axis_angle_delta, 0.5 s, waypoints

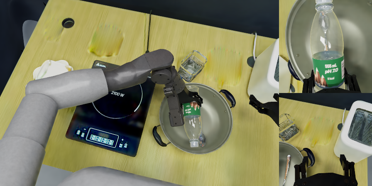R 467 -317 210, 78 23 -58, 30 -95 2, 72. L 423 -106 95, -6 -53 -84, -19 83 -52, 58. Camera 131 21 884, 34 9 -93, 25 -97 0

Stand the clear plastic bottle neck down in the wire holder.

left position: 0.2 -0.2 5.7; rotation: -0.65 -0.76 -0.04 0.6; gripper: 5.3
